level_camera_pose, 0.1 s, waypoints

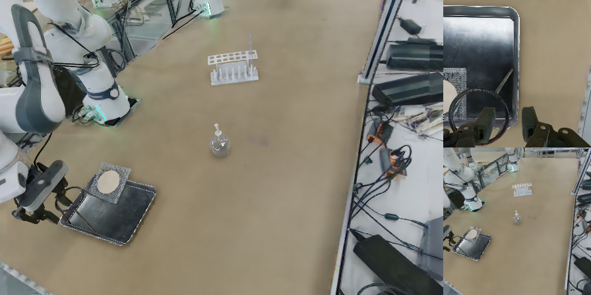R -514 612 339, 0 100 0, -29 0 -96, 34. Camera 737, -8 75 65, 99 11 0
R371653335500600500471500404034

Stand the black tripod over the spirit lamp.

R371653336500600500472500404000
